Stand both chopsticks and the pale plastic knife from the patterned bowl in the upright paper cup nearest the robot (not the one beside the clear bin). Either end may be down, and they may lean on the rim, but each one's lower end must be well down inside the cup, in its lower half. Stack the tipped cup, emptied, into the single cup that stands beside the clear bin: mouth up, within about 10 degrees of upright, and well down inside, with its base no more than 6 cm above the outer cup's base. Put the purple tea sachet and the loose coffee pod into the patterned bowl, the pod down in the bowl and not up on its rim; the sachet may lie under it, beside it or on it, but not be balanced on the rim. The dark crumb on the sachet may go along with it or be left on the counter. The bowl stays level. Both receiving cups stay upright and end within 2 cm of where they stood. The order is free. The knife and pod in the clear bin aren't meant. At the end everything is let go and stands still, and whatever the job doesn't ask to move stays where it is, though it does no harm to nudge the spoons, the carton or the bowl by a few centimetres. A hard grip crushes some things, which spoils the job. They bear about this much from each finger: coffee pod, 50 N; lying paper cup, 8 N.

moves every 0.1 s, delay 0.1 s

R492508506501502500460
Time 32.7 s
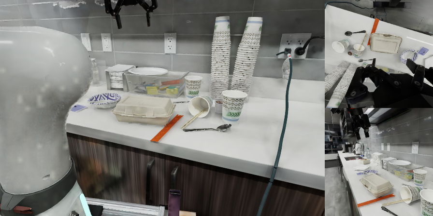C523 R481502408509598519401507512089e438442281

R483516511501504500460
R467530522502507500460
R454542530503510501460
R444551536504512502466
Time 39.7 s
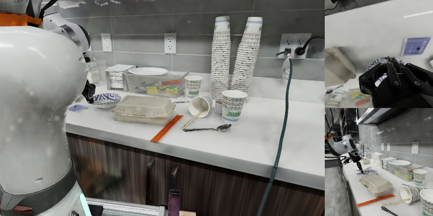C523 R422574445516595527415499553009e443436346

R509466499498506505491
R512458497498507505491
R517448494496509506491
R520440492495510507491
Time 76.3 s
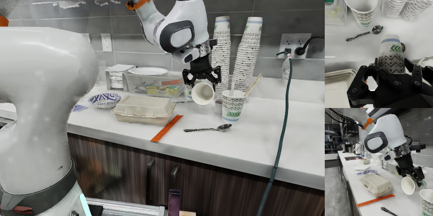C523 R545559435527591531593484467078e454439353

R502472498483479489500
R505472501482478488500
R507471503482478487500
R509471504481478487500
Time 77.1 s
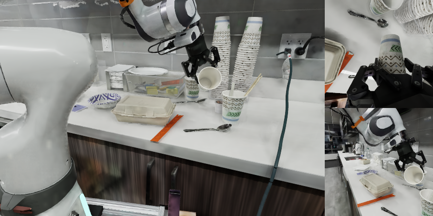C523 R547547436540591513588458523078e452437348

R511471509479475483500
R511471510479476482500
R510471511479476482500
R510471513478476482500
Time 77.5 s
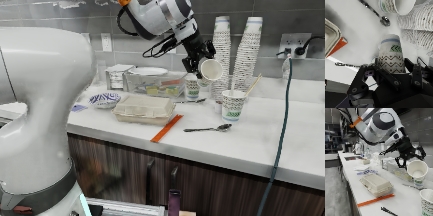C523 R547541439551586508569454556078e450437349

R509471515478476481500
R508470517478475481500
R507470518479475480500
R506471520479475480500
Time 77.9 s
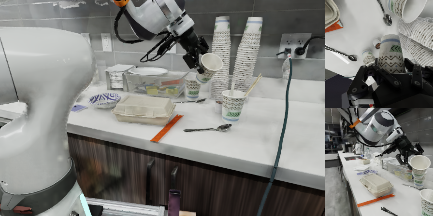C523 R547536444562579507543459580078e447437351

R504471522479476480500
R502472527479475480500
R500473532480475480500
R496476545480475480500
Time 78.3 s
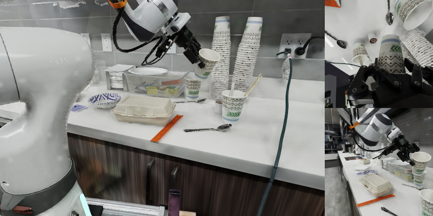C523 R546533449570571508519470594078e443439354

R493481557481474480500
R491487571482476481500
R492492579483478481500
R496494571486483484500
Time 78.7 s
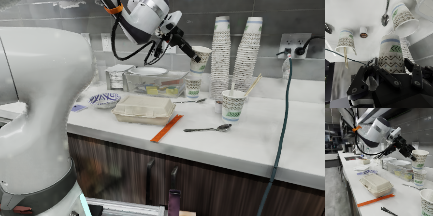C523 R541530463576563515491487599078e438443361

R498495560490487486500
R503494541494492490500
R505491526497495493500
R506489516499497495500
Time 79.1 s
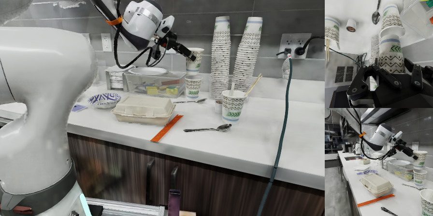C523 R538533478580557518479499598078e435450372

R505487512500497497500
R504487510501498498500
R503488510501498498500
R502490508
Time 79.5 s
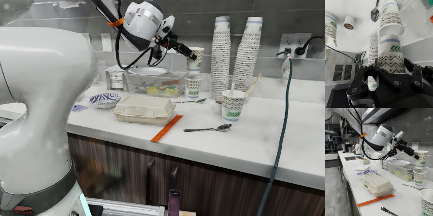C523 R539531480581555519477500597078e434451373

R501494505
R500498502
hold
hold
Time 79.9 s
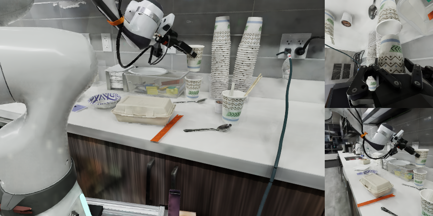C523 R539529481581555520476500597078e434451373

hold
hold
hold
hold
hold
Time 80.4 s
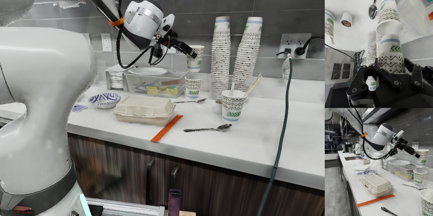C523 R540530481581555520476500597078e434452374

hold
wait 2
R499488501
R498476501
R499464500498498498500
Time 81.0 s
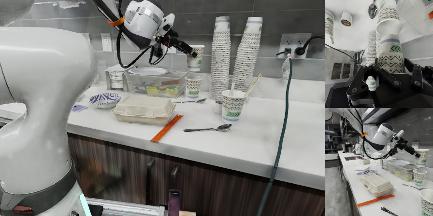C523 R540528482582554520476500597078e434451373

R498457498495496498500
R499459494492492496500
R500463492489489495500
R503468491485485492500
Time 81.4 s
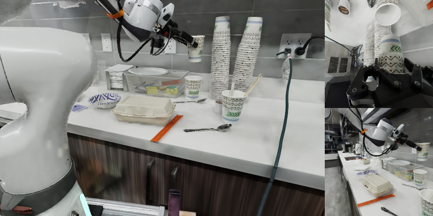C523 R540517484583551523471504596078e435449371

R504473490483482491500
R504476491481478490500
R503479492480476490500
R503482494479475489500
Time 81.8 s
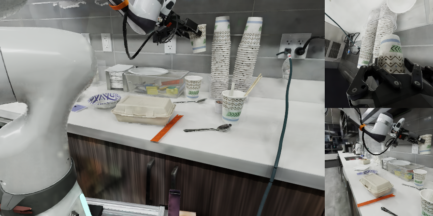C523 R543507483585544530457524587078e437446366

R502483495479474489500
R501484497478474489500
R500484498478474488500
R500484501479474488500
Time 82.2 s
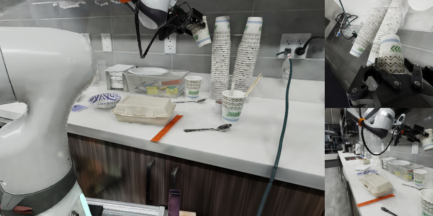C523 R545501484581540542442548567078e440443362

R501483502479473488500
R502481505479473487500
R503479507480473486500
R501478510480473486500
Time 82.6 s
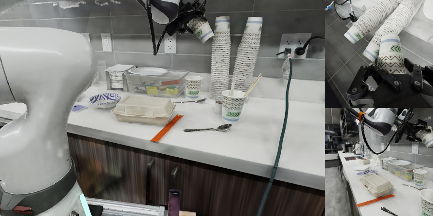C523 R546497485574540554436567538078e444441360

R498478513480474486500
R496478515481474486500
R494478515483476487500
R495480510487481490500
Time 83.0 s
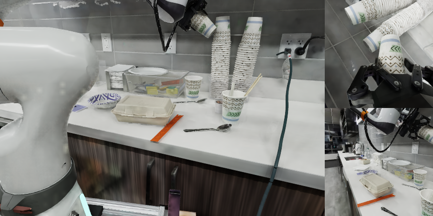C523 R547493489565542563442581506078e451441359

R494481509488482491500
R494483507491485493500
R493483508490484492500
R493485506491486493500
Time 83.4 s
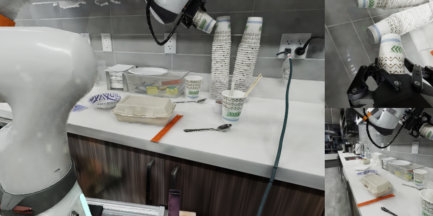C523 R547489493557545568451586484078e457441356

R492484508490485492500
R492486506491487493500
R490484510487484491500
R488484515485482489500
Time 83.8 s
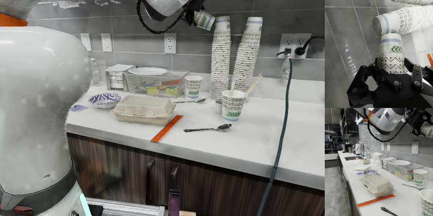C523 R546487496551548572461587470078e461441355

R488484514487484491500
R487483520486482490500
R485487535484480488500
R483490550482477487500
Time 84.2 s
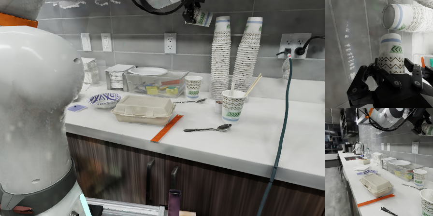C523 R543485500545553572475585454078e463441355

R481495568483477488500
R500500500500500500500
R500500500500500500500
R499498496
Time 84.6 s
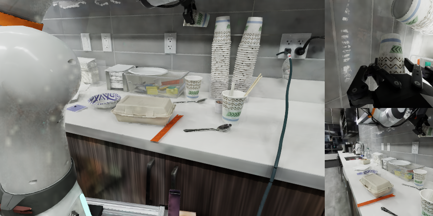C523 R542487505541556572485582445078e466443358

R496497497
R495496498
R495495498
R495494498
